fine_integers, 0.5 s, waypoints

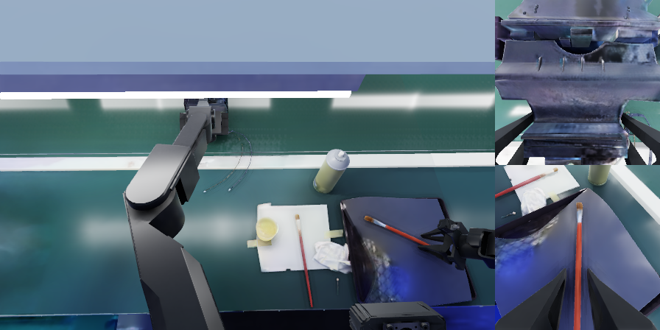R 289 -337 69, 32 54 -78, 87 -50 0, 32. L 684 256 56, 44 0 -90, 0 -100 0, 98. Camera 95 177 896, 47 -5 -88, -4 -100 4
28900,-33659,6944,-23264,-13474,-8231,3210,68401,25595,5571,-30582,1,-7088,9846

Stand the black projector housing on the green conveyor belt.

28516,-34299,13589,-23308,-13501,-8139,3322,63757,25527,12878,-30592,5,-7096,9966
